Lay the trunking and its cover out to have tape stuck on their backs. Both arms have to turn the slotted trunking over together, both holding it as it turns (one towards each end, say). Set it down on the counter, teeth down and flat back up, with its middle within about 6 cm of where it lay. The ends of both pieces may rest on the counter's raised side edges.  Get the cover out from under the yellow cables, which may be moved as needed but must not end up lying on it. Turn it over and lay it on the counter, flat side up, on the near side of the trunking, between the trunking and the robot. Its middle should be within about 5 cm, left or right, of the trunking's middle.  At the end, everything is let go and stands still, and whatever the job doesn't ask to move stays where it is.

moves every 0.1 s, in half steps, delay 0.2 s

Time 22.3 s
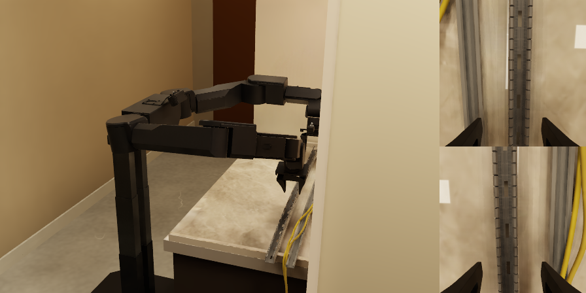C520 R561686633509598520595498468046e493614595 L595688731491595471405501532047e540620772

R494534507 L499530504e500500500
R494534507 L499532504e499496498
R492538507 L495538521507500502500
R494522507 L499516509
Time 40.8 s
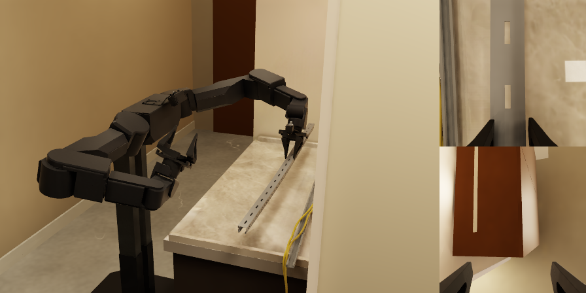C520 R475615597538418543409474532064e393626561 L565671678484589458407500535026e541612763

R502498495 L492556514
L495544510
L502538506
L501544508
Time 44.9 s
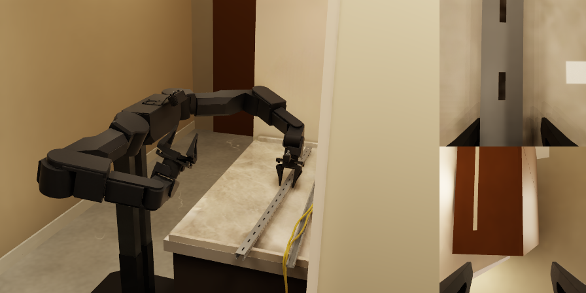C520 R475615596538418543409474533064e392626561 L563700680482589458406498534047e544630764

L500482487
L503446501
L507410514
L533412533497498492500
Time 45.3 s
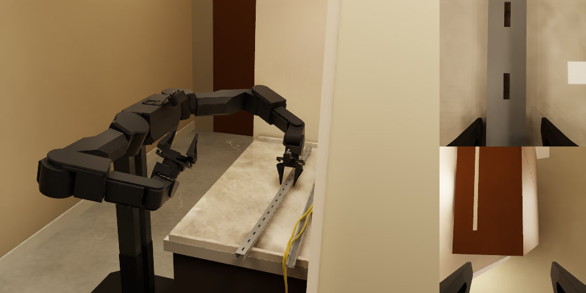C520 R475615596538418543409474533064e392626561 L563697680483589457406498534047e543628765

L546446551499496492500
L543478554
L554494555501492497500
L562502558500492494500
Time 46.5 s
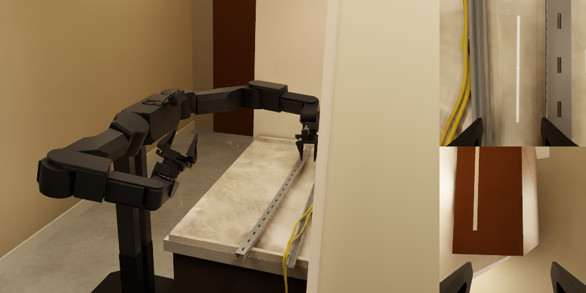C520 R475615596538418543409474533064e392626561 L588683706493589456406509533047e540626773

L525514504
L523516498
L526516497
L521518499e509502473
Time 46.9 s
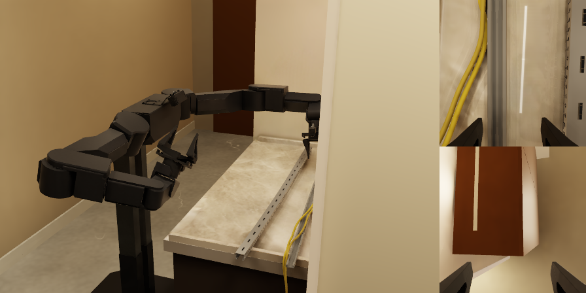C520 R476615596538418543409474533064e393626561 L597685714496590456405510530047e541629772

L517512494494498502500e506492476
L512514504
L513500495
L512502493
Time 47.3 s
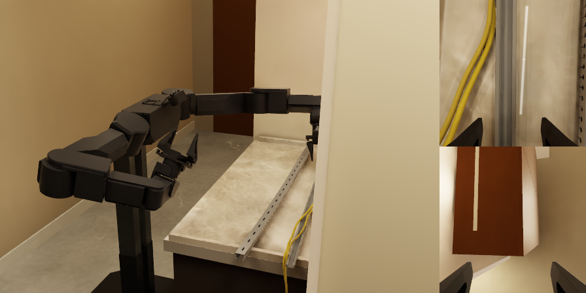C520 R476615596538418543409474533064e393626561 L600688717495589455405509529047e542630768

L510500488e505478473
L511498490e505472473
L507504502508500497500
L502504495
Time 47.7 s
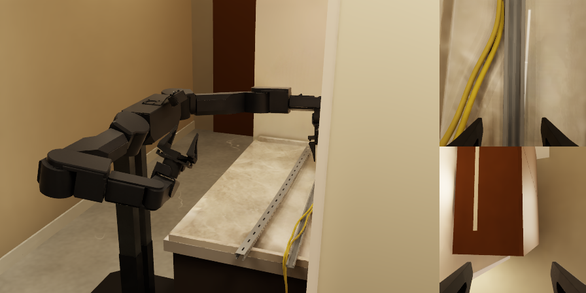C520 R476615596538418543409474533064e393626561 L603689717495588453405510529047e543629766

L499508496
L499506498
L499508496
L498508494
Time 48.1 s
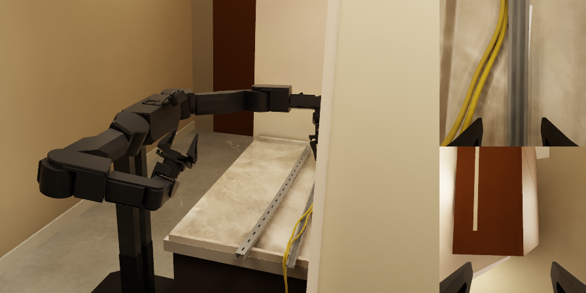C520 R476615596538418543409474533064e393626561 L604688717496589454405511528047e543627764

L498504494
L499504496
L499504496
L498502494
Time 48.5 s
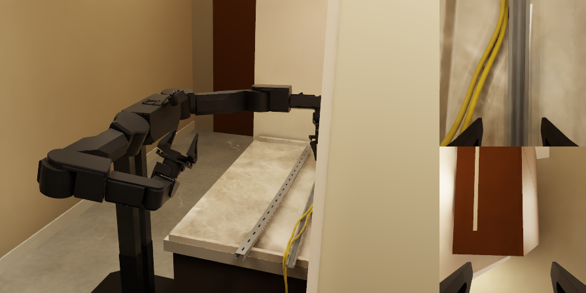C520 R476615596538418543409474533064e393626561 L604688717497589455405511528047e543627764

L499502496
hold
hold
hold
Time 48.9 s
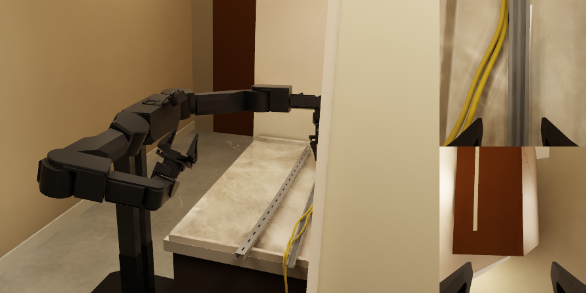C520 R476615596538418543409474533064e393626561 L604688717496589455405511528047e543627764

L499526498500500500496
L499550496
L494560502
L494552500
L497532499e503500486
L497526499e503494484
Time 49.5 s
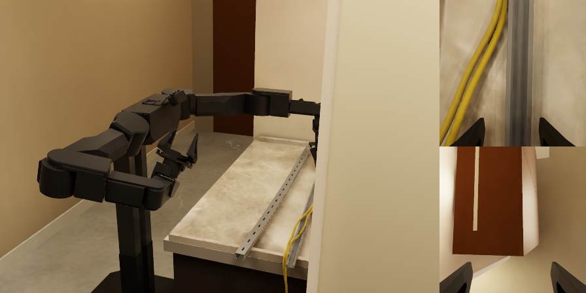C520 R476615596538418543409474533064e393626561 L604696717497589454404511527044e544631763

L496516508506504500500
L499502504
L501498504504500499460
L501498504504500499460
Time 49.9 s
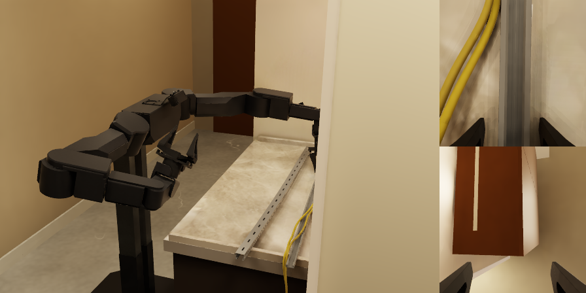C520 R476615596538418543409474533064e393626561 L603701716496588453405510528044e544631762

L503498501500500500471
L503498501500500500477
L503498501502500499478
L500498500502500499478
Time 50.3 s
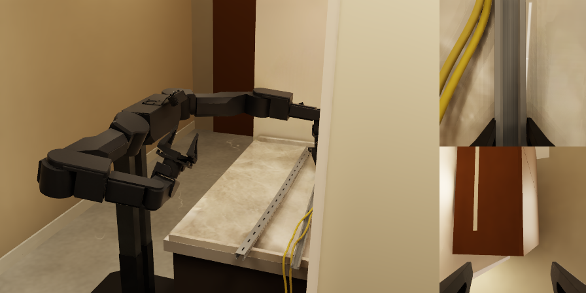C520 R476615596538418543409474533064e393626561 L603701716496589454405510528024e544631761

L493472505504500499490
L488446513508498497490
L481420518505496496490
L483406534504492494490
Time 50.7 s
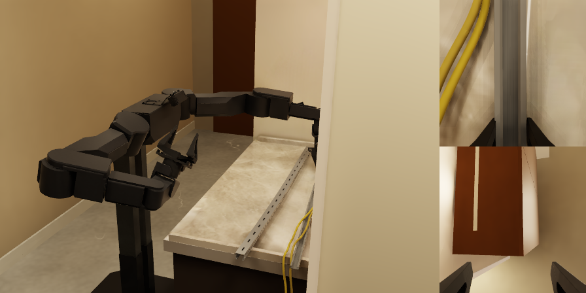C520 R476615596538418543409474533064e393626561 L602700716496591459405509529024e544630762

L469414550504490492490
L453428558506488493490
L435450562505490496490
L433466556504490494490
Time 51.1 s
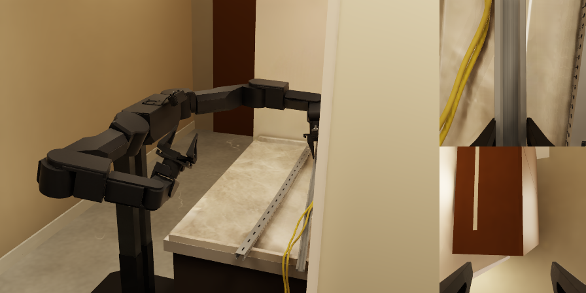C520 R475615596539418543409474533064e392626561 L597684718500592462403510523023e539622773

L431472544501492497490
L430472541499492496490
L433468537498490494490
L431468538499490496490
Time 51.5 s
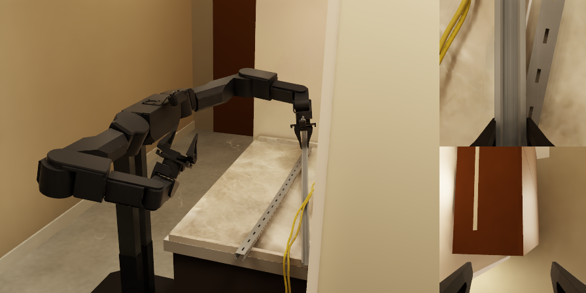C520 R475615596539418543409474533064e392626561 L586678727506594465402512515023e529615790

L430468536498490494490
L430468534497490492490
L430468534496492495490
L431466532496492495490
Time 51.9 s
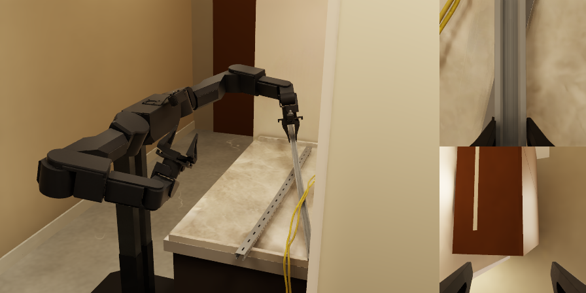C520 R475615596538418543409474533064e392626561 L574673734513594468402516507023e518614803

L434462529495490493490
L434460529495490493490
L436460530497490492490
L438456527497492491490
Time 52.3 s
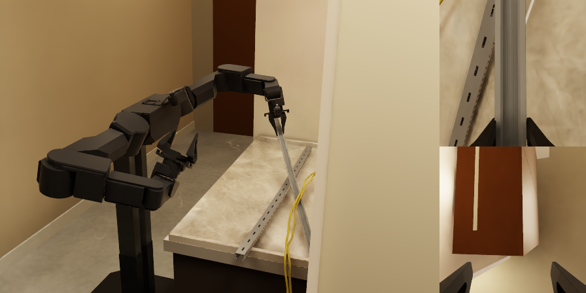C520 R476615596538418543409474533064e392626561 L562668740518594470402518500023e506616813

L439454526497492491490
L431444532496490489490
L422434537497488486490
L426426548496488484490
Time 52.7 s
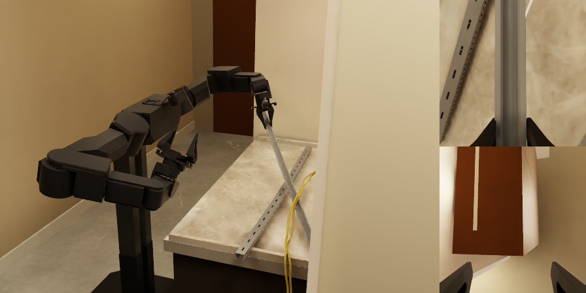C520 R475615596538418543409474533064e392626561 L550661746522594474402521494023e494620821

L433456556496490484490
L466474536495494487490
Re504490499 L482484520497496497490
Re504490499 L495470504
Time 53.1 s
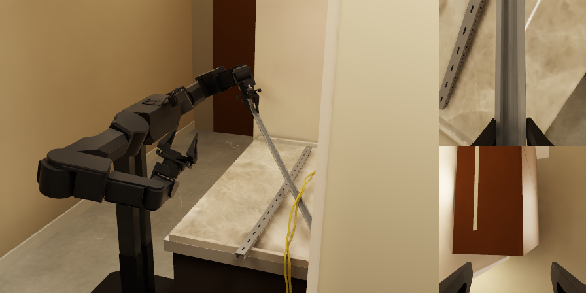C520 R476615596538418543409474533064e392626561 L537651755531592476405529487023e481628827

L488454526497498492490
L479456552502496493490
L475454571502492493490
L478448580498486490490
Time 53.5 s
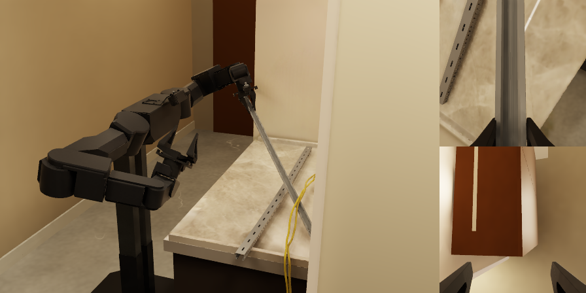C520 R475615596538418543409475533064e393626560 L534648757531592476405530490023e475626829

L480450573498490490490
L477454570499490492490
L479452571497490492490e415458495
L481454575498492494490e417450490
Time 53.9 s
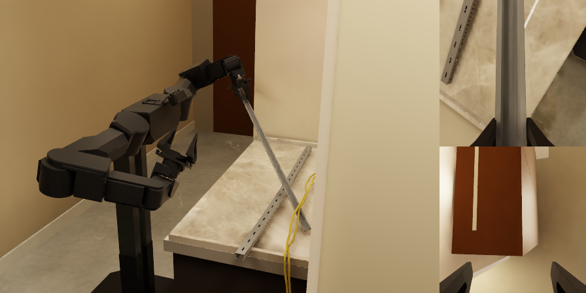C520 R475615596538418543409475533064e392626561 L529642769535591477406533489023e461621830

L481454577501490496490
L481458575498490494490
L478468574496492495490e427460482
L477474572494490496490e429456479
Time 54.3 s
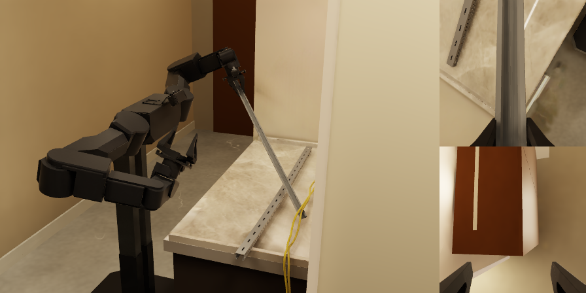C520 R475615596538418543409475533064e393626561 L524635781537590478407535489023e448615829

L485486557500488500490
L487488541497492497490
L485490535495494498490e463474486
L483488540497492497490e457468482
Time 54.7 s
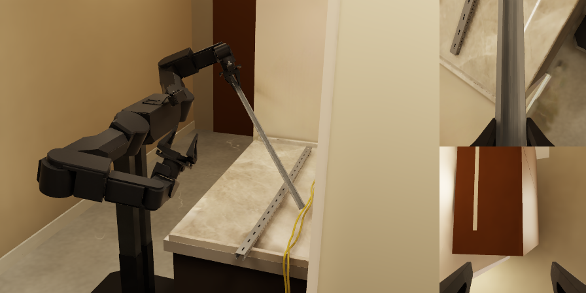C520 R476615596538418543409475533064e393626561 L521633790538589475408536487023e439610826

L480488544502490499490
L488492530499494498490
L487492524
L487488524497494497490e476486492
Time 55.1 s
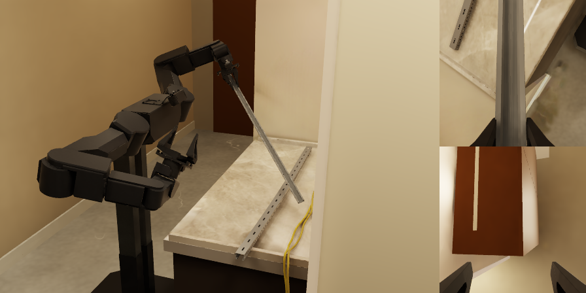C520 R476615596538418543409475533064e393626561 L519633795539588474408537486023e434607824

L486486526497494497490e473486491
L485488529501494497490
L489490521499494498490
L492490514
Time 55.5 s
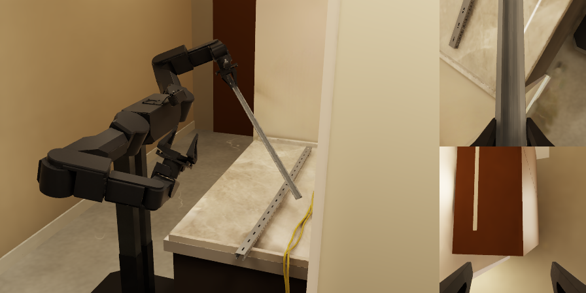C520 R476615596538418543409475533064e393626561 L517633798540588473408537485023e433607824

L492490514501494497490
L493490511
L493488509
L493488509
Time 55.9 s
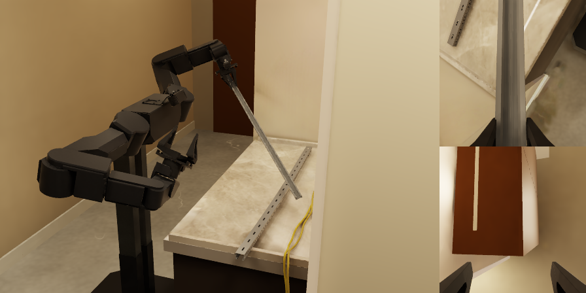C520 R476615596538418543409475533064e393626561 L517633799539588473408536485023e432606823

L495490508
L498494505
L499494503
L498496501
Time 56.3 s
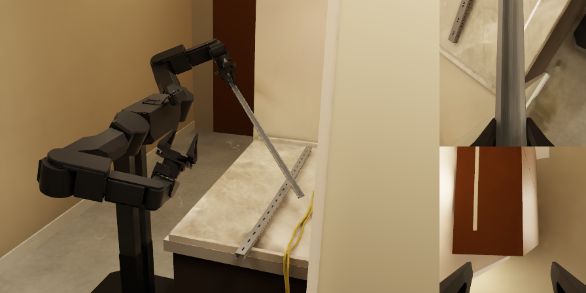C520 R476615596538418543409475533064e393626561 L516632800540588474408537483023e431606823

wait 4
L494492477496502501490
L490488455492504503490
L493490434493510505490
L500496423498512505490
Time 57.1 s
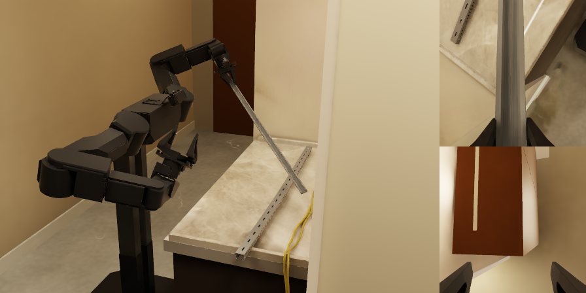C520 R476615596538418543409475533064e393626561 L516631798541587472409537481023e430606823

L503500444499510504490
L505502438499512503490
L513500429497512503490
L510504433498516505490
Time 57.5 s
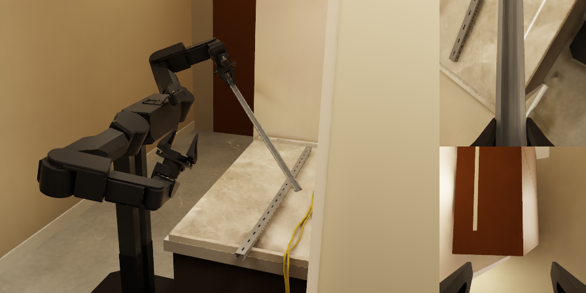C520 R476615596538418543409475533064e393626561 L515629788540586468408536483023e431603822

L513508431498516505490
L519502425497514503490
L515504431498516505490
L515508431498516505490
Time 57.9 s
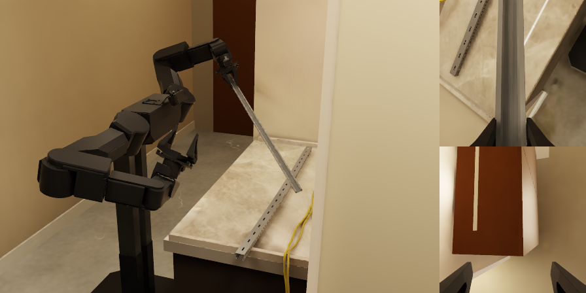C520 R476615596538418543409475533064e393626560 L518627778538585465408536486023e435601822

L522504426498514505490
L518506427498516505490
L522508430498516505490
L525504429497514503490
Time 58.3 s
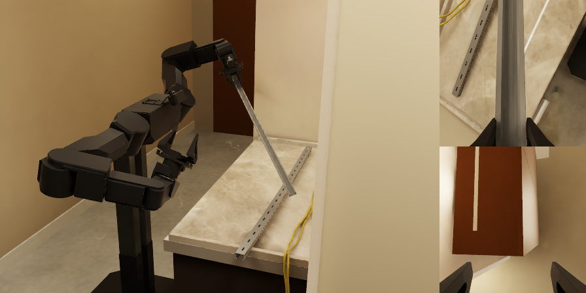C520 R476615596538418543409475533064e393626560 L522627765535585461406534491023e445600823

L525506429496516506490
R511506526499500498495 L526508431496516506490
R525512552498500494495 L532502431495514504490
R525516576497494492500 L536504429495516504490
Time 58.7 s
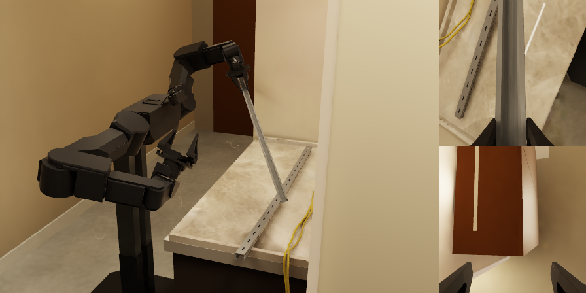C520 R476615596539418542410475534063e394626560 L527626753531585458406533497023e459598823

R520512578500492494500 L544504439496514506490
R517512575500492494500 L553498447496510506490
R517512575499492492500 L559494451499510503490
R509506554500492494500 L541496466501506502490
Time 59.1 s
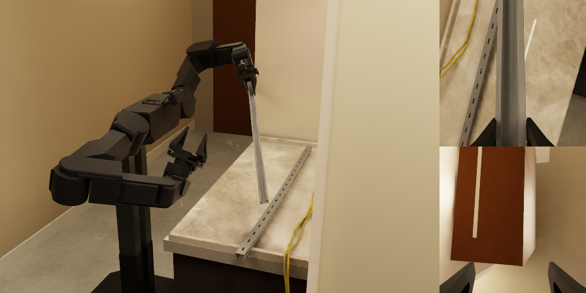C520 R483618607537417543409479536060e402631558 L534627739523584451405530507023e474593818

R510504552499492496500 L545498473499506503490
R521508556496498495500 L557494469496510501490
R525510570499494492500 L574496463499508504490
R513506553500492494500 L556498478499504504490
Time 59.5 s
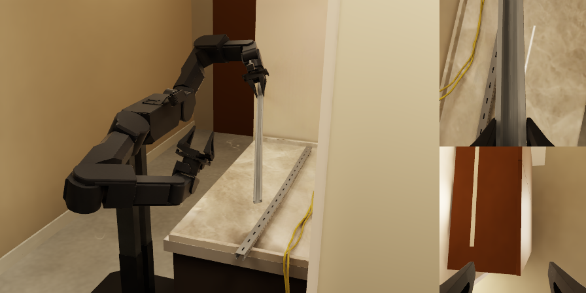C520 R488620616534417543409482536060e411636556 L542626731519583448405530514023e483584810

R516506545498494494500 L556494479498506501490
R529508545495498493500e555540504 L564494477496510501490
R541508555497494492500e576552509 L578496468496508506490
R529506534500498494500 L559498481
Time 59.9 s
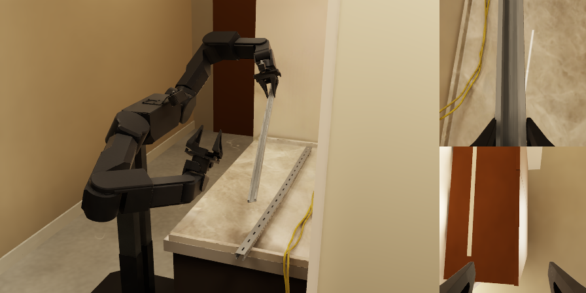C520 R494622625530416545407486535060e423642556 L552625726513583446406528520023e493580801

R536506523498500494500 L560494483496504501490
R547506523495502493500 L565492479497510503490
R561506533497500491500 L582496468496508506490
R542500523497500492500 L565500481
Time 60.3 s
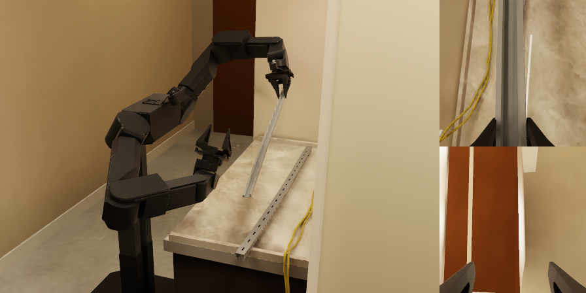C520 R501624633527415546406489533060e434650557 L563624721507582443407526527023e504578792

R548496515495502493500 L560490484492502503490
R560496512495502491500 L560488483491510505490
R572496516494502489500 L575488471492508507490
R575496513496502489500 L546496487493500509490
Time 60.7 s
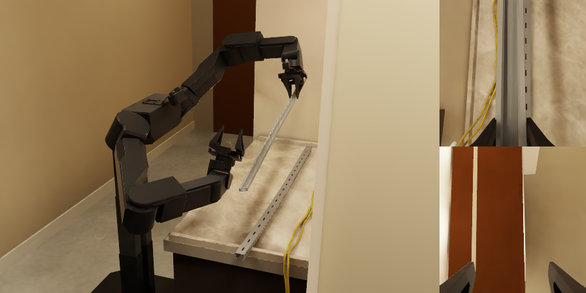C520 R512626637524415546406492533060e446655561 L573623717500581442409523533023e515580781

R577496506494502489500 L516486503490494508490
R578506503495504491500 L488492515491498510490
R549494499495504493500e535504519 L494494517498498505490
R549490501496504495500e535502521 L496500512
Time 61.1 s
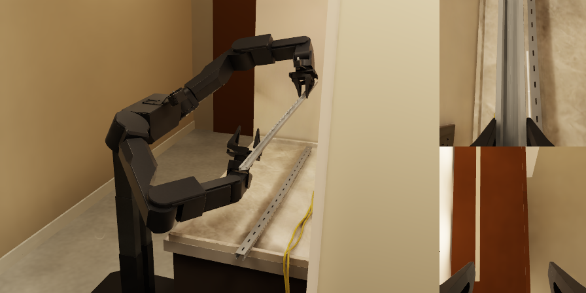C520 R525627640519415548406497533060e459657566 L580621712494578438408520535023e523583772

R558488502498502490500 L498500513
R570498506497502491500 L500500511
R550490503498504494500 L500504511
R544486497497506497500 L500502511
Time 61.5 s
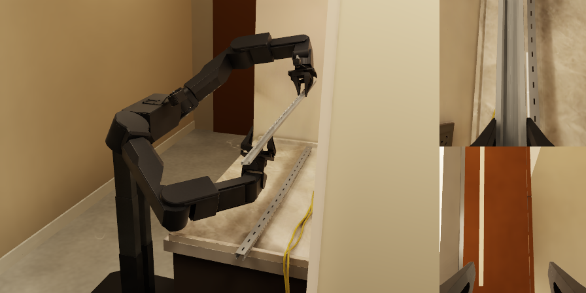C520 R536628641516414549406501533060e467658571 L579620713493577437408520534023e521581772

R533484498495502493500 L500504511
R537488502495502493500 L500508511
R529492504496502495500 L500508511
R524492502 L500508513
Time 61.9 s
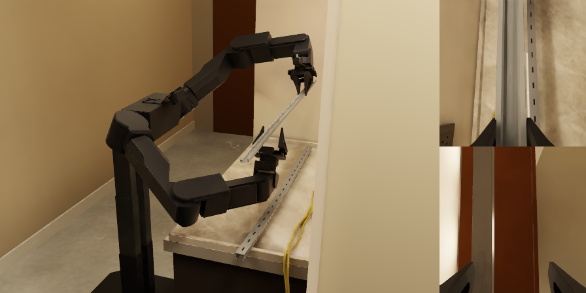C520 R544627641515415550406503534060e474657575 L579619713493577437408520534023e521581772

R520492501496500495500 L500508513
R516490503496500495500 L502508512
R518488502496502495500 L501506508
R513490502498502494500 L501504504
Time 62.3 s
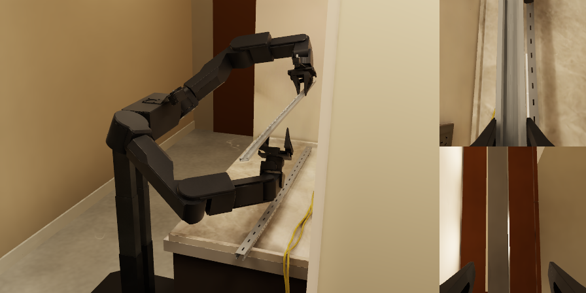C520 R549628642514415550406505534060e478657578 L579620714493577436408520534023e521581773

R514492503
R508490504
R503488501
R498488501
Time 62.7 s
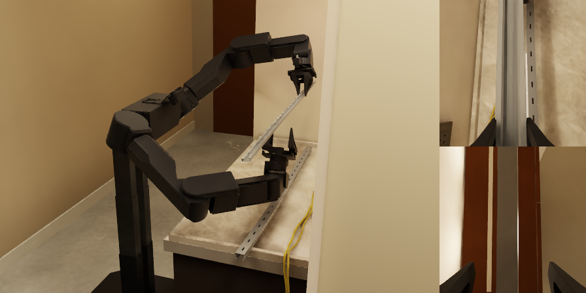C520 R551628642513414550406505534060e480656580 L579620714493577436408519533023e521581773

R498488501
R498488501
R499490498
R500496500
